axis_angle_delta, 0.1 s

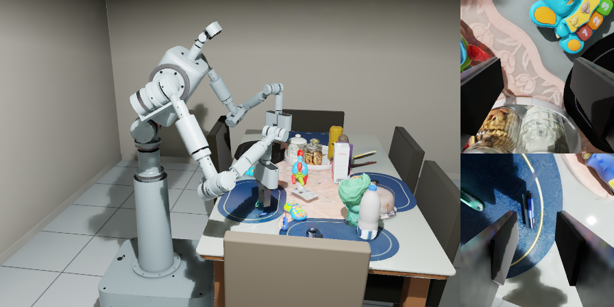R 520 -227 78, -1 0 -100, 49 -87 -1, 35. L 581 303 152, 1 0 -100, -76 65 0, 62. Base. Camera 516 -1769 853, -8 94 -34, 100 9 0

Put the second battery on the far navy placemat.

right position: -1.0 1.0 -0.7; rotation: -0.24 0.03 0.97 1.9; gripper: 3.6
left position: 0.0 0.0 0.0
base: 0.0 0.0 0.0
